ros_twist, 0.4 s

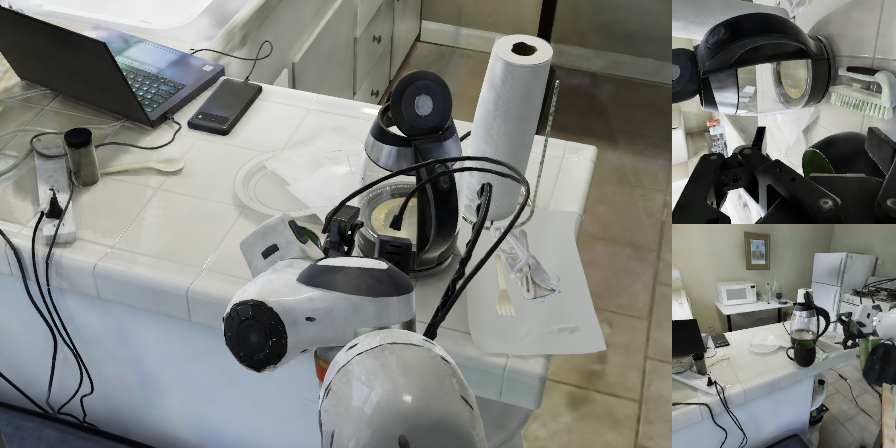R 404 -1 165, 78 -42 -47, -41 23 -88, 88. Camera -490 173 967, 76 -13 -64, -17 -99 0

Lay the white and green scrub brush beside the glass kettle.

twist: {linear: {x: 0.000, y: -0.001, z: -0.002}, angular: {x: 0.00, y: 0.00, z: 0.00}}
gripper: {position: 0.088}
